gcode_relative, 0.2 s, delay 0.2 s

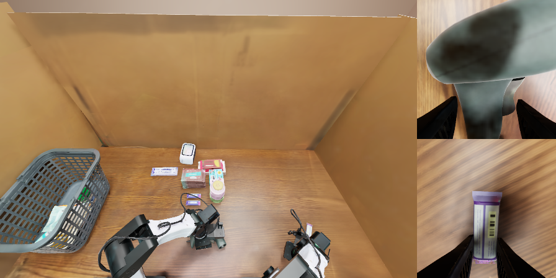R 117 -394 16, 18 -9 -98, -48 -88 0, 25. L 177 -8 28, 3 -20 -98, -99 -15 0, 61. Camera -45 -14 913, 71 0 -71, 1 -100 1

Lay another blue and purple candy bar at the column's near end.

T1 G91 G1 X8.4 Y18.1 Z21.1 A5.3 B-3.0 C-1.0 S18.6
T2 G91 G1 X2.6 Y-2.5 Z33.0 A-1.2 B-1.0 C0.0 S76.4
